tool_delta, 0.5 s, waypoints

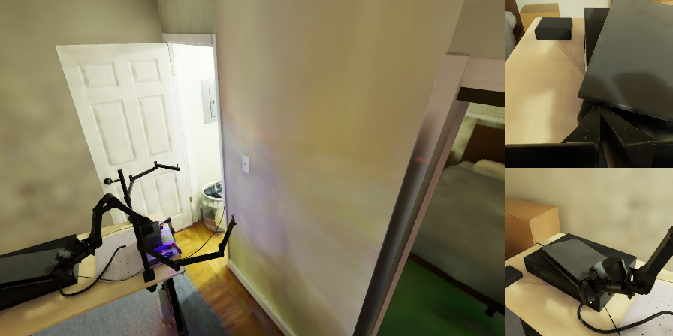R -1052 1131 932, -81 40 -43, -47 -1 88, 0. Camera 1167, 0 47 88, 100 0 0

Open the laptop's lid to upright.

R500500502499504501500
